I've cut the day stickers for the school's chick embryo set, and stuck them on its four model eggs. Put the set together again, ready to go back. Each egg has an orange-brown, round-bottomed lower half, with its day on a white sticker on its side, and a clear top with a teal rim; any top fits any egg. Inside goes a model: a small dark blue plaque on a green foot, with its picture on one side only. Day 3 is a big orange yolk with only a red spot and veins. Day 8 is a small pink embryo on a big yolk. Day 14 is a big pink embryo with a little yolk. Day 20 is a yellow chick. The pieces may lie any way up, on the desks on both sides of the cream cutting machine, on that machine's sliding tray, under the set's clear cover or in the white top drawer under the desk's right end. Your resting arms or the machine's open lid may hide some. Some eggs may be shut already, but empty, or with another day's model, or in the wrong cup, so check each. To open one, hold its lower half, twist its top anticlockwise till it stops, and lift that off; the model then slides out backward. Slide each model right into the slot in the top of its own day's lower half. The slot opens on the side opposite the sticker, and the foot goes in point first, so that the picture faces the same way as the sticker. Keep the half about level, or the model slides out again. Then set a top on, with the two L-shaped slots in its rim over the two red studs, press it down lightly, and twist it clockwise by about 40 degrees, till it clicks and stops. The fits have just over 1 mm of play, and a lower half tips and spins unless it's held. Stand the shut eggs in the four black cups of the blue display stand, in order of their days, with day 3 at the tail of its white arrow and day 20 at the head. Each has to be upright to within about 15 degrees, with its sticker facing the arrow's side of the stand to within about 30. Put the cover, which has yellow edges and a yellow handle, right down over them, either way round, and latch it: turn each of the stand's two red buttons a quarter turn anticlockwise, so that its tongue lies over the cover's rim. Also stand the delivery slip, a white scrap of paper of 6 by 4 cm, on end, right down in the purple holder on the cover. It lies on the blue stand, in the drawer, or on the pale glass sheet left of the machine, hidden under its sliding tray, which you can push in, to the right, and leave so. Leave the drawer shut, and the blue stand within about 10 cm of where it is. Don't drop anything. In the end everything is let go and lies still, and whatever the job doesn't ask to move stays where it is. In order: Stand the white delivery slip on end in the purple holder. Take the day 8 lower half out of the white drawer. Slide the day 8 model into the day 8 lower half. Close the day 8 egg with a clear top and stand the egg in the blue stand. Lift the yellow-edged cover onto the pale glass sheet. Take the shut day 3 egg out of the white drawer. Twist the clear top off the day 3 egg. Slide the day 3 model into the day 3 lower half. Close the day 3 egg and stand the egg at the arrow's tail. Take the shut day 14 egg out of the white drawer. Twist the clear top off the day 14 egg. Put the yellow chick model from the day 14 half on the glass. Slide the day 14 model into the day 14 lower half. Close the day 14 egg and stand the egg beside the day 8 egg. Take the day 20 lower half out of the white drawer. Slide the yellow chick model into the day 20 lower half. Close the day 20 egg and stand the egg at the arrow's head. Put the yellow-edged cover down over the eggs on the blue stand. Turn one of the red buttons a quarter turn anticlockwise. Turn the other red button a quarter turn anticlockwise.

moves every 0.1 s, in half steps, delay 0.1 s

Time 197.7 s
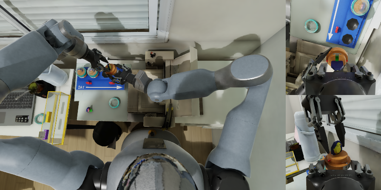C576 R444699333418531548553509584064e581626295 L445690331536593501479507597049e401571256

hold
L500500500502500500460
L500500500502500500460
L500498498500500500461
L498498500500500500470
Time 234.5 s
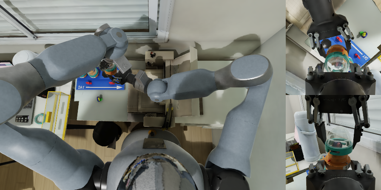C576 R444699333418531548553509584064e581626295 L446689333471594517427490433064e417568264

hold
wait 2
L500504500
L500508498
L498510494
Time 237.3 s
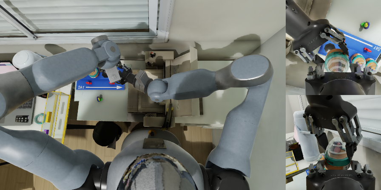C576 R444699334418532548553509584064e581626295 L446696332483595525406492466064e407572262

L500502500498534496490e455520485
L502502500498534496490
L500500498498534496490
R496498498 L500500498498534496490
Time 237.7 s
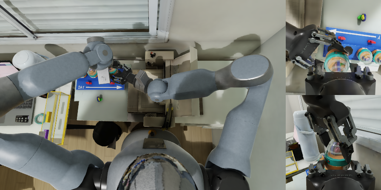C576 R444699334418532548553509584064e581626295 L447696332492596527401494492064e399575259

R496498498 L500500498498520498490
hold
hold
hold
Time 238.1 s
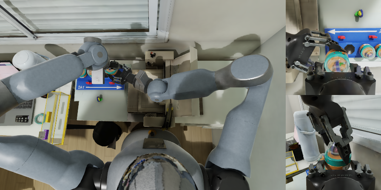C576 R444699334418532548553509584064e581626295 L446696332496596527400495503064e395577257

R500498500500500500517
R500498500500500500517
R500500500500500500515
R508514502498502498505
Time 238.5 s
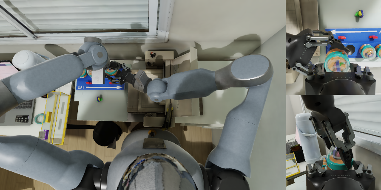C576 R443697333417530547552509585077e581626295 L447696332496596526400495503064e395577257

R510516505
R508512504
R506508504
R506506504
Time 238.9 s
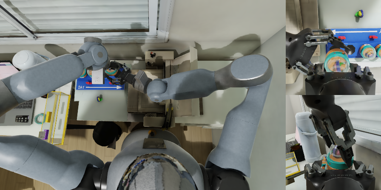C576 R443698333418531547552509585079e581626295 L447696332496596526400495504064e395577257

R504502502
R527490490500502498500
R550480475
R542480476
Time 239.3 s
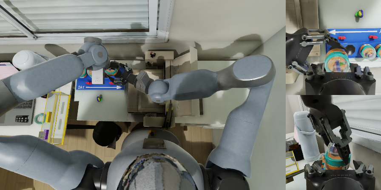C576 R447698332419532549554509584079e583624294 L447696332496596526400495504064e395577257

R541474480502498494500 L498502502
R551464485505496488500 L496504502500504500490
R559454488507498488500 L494506500500506498490
R537470488504498492500 L496506498
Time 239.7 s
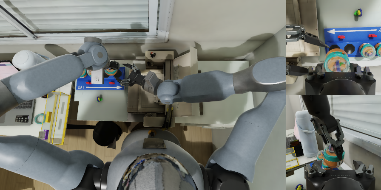C576 R457693329420535549554504584079e593617288 L446696332496596527400495506064e395577257

R537470490502498492500 L494510498498508498490
R551464493503498488500e551466453 L492512502498514498490
R560452498505498488500e562462440 L486514501498514496490
R534464494504498494500 L490510501498508496490
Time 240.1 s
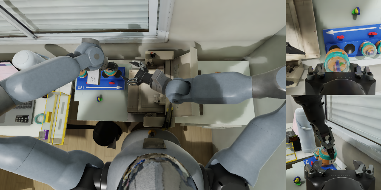C576 R469685328423541549553498585079e603609279 L444698332500596526401496515064e391579256

R536466496504498492500 L490510501498510496490e494502496
R551466493505496486500 L490510505500514498490e494500494
R562452500507496486500 L484510505500514498490
R538468498504498492500 L492506504498508498490
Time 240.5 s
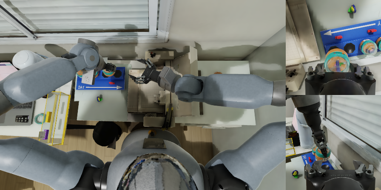C576 R477680328425545549551492586079e610604270 L443699333504597526403497523064e389581255

R540472498505498490500 L492508504498508498490e500498498
R552472495505496484500 L492508507500514498490e502494496
R564460502507496484500 L484510507500516498490
R540472500505496490500 L490506505500508498490
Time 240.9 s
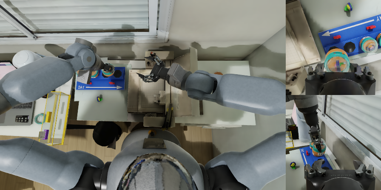C576 R487675328429551548548485586079e617600259 L441701333507597525406498533064e388581254

R544476501505496490500 L492506504498508496490e512486499
R558478500505496486500e536508442 L494506506498514498490e518480501
R570470504507496484500e538514432 L483506511500514500490
R544478503505496490500 L490504507500508498490
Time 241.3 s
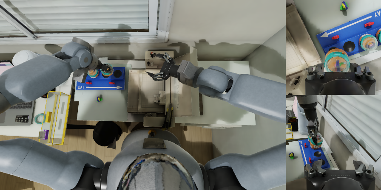C576 R500670327433557547543478588079e623600247 L439702334510597523410499543064e389580254

R546480505505498488500 L492506506500510498490e518484503
R560484502505494482500 L494506508500514498490e530474506
R572474506509494483500 L485506511500516500490
R548482507507498490500 L489504509500508498490
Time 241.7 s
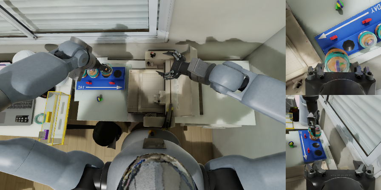C576 R509667327437562547538472588079e627601239 L438703335513597522414500550064e391578254

R546486503505496488500 L492506507500508498490e524482507
R560488500505492482500 L492506507500514498490e535474510
R576480509507494482500 L485504511500518500490
R550486507505498488500e504492470 L489502509500510500490
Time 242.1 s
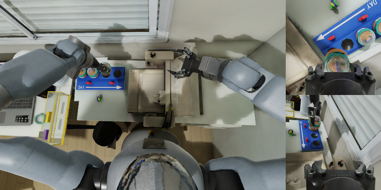C576 R521665327441566546531465589079e630603232 L437704336516597520419501559064e395576256

R548492505503496486500e500488474 L494504508500510498490e529484512
R562496502505490480500 L492506507500516498490e537480516
R576494507507492480500 L483506511500518500490
R548494505505496488500 L489504509500510500490
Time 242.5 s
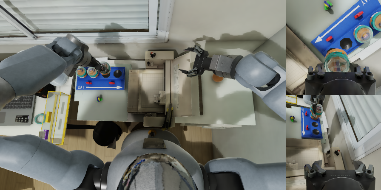C576 R533665328448572546522459589079e632604226 L435705337519597518426502567064e399574258

R546500503503494486500e499494482 L492506507500510500490e517496513
R562510502503490480500e499494480 L492506507500516498490e519496515
R574512506505490478500 L485508509500520498490
R544506505503494488500 L490506507500510500490
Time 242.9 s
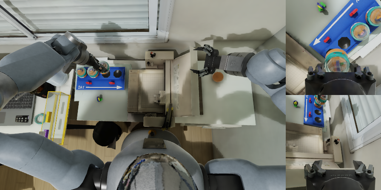C576 R544666328454577545511455589079e632604222 L434706338521596516434502575064e402574260

R542512503503494486500 L492506507500510500490
R556524501503488480500 L492508507500518498490
R562528502503488478500 L489508509500520498490
R560534504503488478500 L487508509500518498490
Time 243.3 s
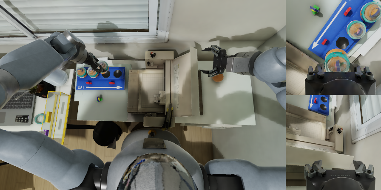C576 R555670329461581543500453588079e633605220 L432707339523596513443502582064e402575262

R556538501503486476500 L489508509500520498490
R552538499501488480500 L487508509500518498490
R548542499501488480500 L488510507500520498490
R550548501501486476500 L490512507500522498490
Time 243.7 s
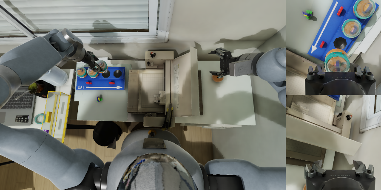C576 R566678329470586542484452586079e633606219 L430709340525596510456503590064e402578265

R542546499499488478500 L492510506500518498490
R540548498497486478500 L492510506500520498490
R542554501497484476500 L494512506500524498490
R536548498499486480500 L496512506500520498490
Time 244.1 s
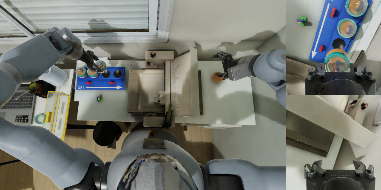C576 R575688329480590539468456584079e632604221 L429711341527596505471503596064e402580268

R534550498497486480500e495492520 L500512506502522496490
R536558498497484476500 L500514506502526496490
R530548500497486480500 L498512504500520498490
R528548498495484480500 L498512504500522496490
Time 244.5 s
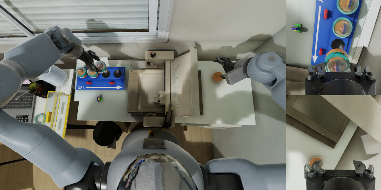C576 R582698329491593537453463580079e631601226 L428714341529596501487503599064e402584271

R538554500496482474500 L500514504500530494490
R530546498495488480500 L498514504500522496490
R528548498495486482500 L498514504502524496490
R534554502493482476500 L500516502502534494490
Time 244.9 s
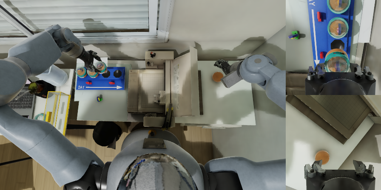C576 R588708329501594534440473576079e627597233 L428716342531595496505502600064e402588275

R538566498490480473500 L500526502500530494490
R536564500490478473500e474494563 L498530504500520496490
R522538499495488484500 L500518502500510498490
R514534501495490488500 L500518502
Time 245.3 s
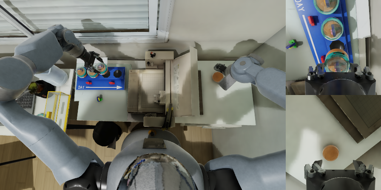C576 R596719329513595530428489568079e623595244 L428721341533594491523501597064e402593278

R516536507495486486500 L502522504
R518542503493486484500 L502526500
R512530503495492488500 L502518500e488518501
R506524506498496494500 L502514502e486516499
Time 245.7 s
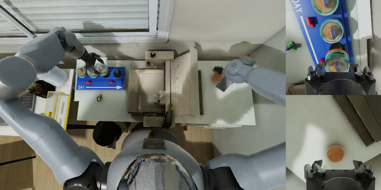C576 R599727329521594527422499562079e619596252 L428725342533594490525501597064e402595280

R504520508 L502512502
R504518504 L500512500
R502512506 L500510502
R502510506 L500510502
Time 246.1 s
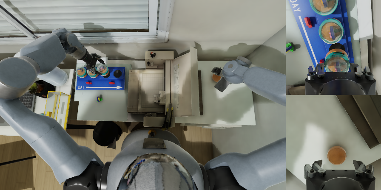C576 R600731330521594527422500562079e618597255 L428727342533594490524501597064e401597280

R502510506 L500508502
R502510504 L500508502
R502510506 L502508502e488510497
R500506506 L502506500e488510497
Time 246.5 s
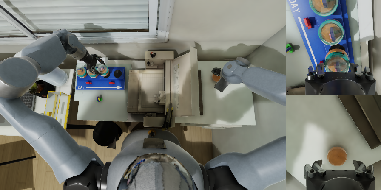C576 R600733330521594527422500562079e618598256 L428729342533594491524501597064e400598281

R500502504
R498498504
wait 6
L500504502
L500510502
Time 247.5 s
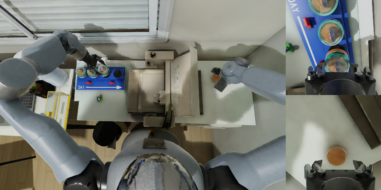C576 R600733331521594527421500562079e618598257 L428729342533594491524501597064e399599281

L500512502
L502510502
L502510502
L502510502500502502490
